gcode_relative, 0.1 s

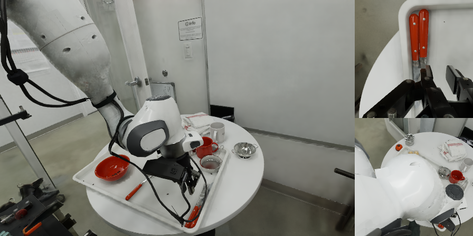R 481 -252 93, 3 -13 -99, -5 99 -13, 23. Camera 136 -516 578, 72 54 -43, 54 -83 -14

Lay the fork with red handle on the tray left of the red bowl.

G91 G1 X0.2 Y0.9 Z-0.2 A-0.1 B-0.1 C0.1 S22.4
